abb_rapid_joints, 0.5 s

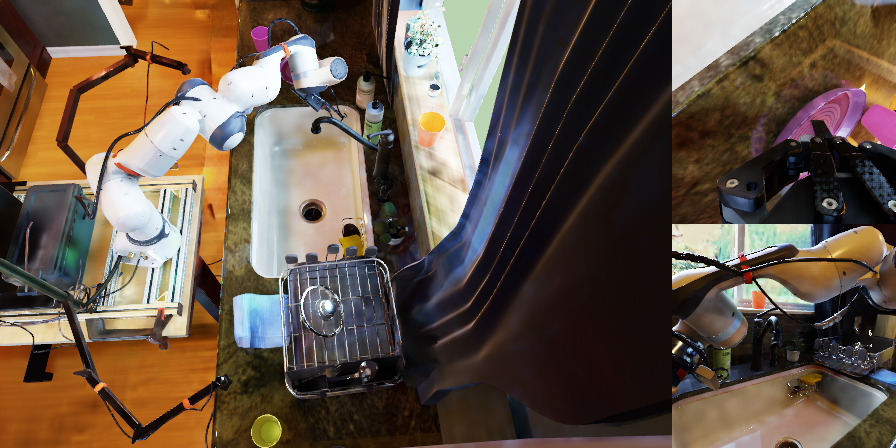R joints 33 60 16 -62 35 123 -42, 487 653 48, -37 59 -72, -76 26 60, 1. Camera 572 -623 1303, 2 45 -89, 100 -3 1
MoveAbsJ [33.0,60.1,16.3,-62.4,35.5,123.1,-42.3], vmax, fine, tool0;
g_MoveTo 1.4;

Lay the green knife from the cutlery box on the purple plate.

MoveAbsJ [33.8,60.1,15.7,-62.2,35.2,123.3,-42.2], vmax, fine, tool0;
g_MoveTo 0.1;
